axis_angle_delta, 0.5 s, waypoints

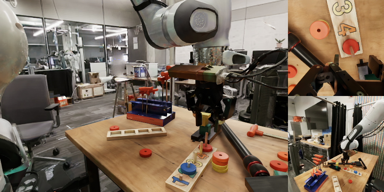R 505 -61 85, 1 0 -100, 3 100 0, 50. Camera 65 -308 277, 63 75 -21, 76 -65 -2

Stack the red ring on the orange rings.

position: -0.2 0.2 -5.7; rotation: -0.03 0.75 -0.66 0.9; gripper: 4.9
